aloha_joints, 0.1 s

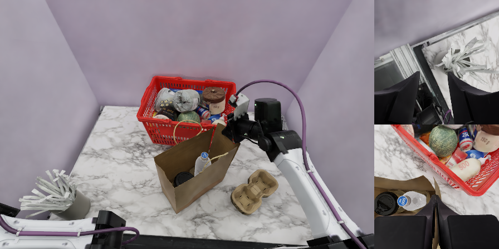R joints 13 84 86 -35 -25 -12, 387 -145 296, 64 58 -50, 65 -76 -6, 2. L joints 95 51 70 -70 30 12, 61 491 266, 45 59 -67, 89 -40 24, 50. Camera -42 -24 833, 64 3 -76, 5 -100 1
[1.661, 0.891, 1.226, -1.219, 0.532, 0.213, 0.58, 0.232, 1.468, 1.510, -0.615, -0.432, -0.204, 0.02]

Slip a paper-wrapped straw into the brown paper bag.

[1.776, 0.859, 1.107, -1.120, 0.663, 0.029, 0.58, 0.232, 1.468, 1.510, -0.615, -0.432, -0.204, 0.00]
